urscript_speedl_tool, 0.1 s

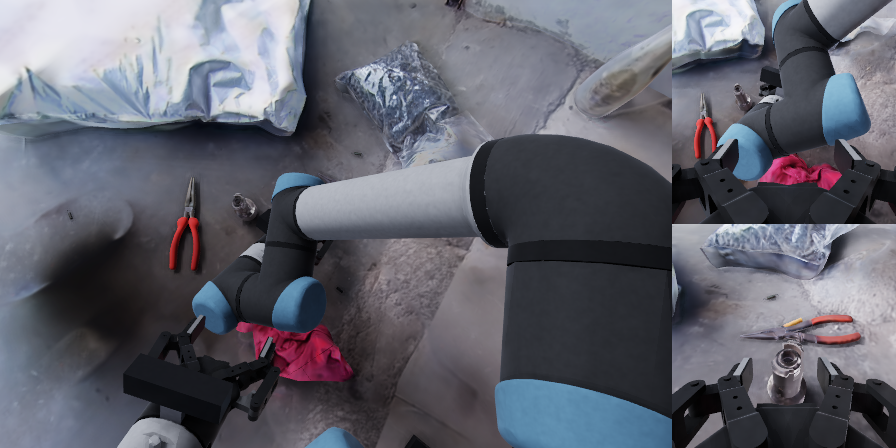R -41 798 156, 48 62 62, 79 0 -61, 58. L -130 540 -48, 18 80 58, 96 -1 -29, 85. Camera 860, 0 98 17, 100 0 0

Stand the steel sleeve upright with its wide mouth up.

speedl(in_tool([-0.001, 0.004, 0.001, 0.00, 0.00, 0.00]), a=5) # right
rq_move(201) # right
speedl(in_tool([0.000, 0.000, 0.000, 0.00, 0.00, 0.00]), a=5) # left
rq_move(0) # left
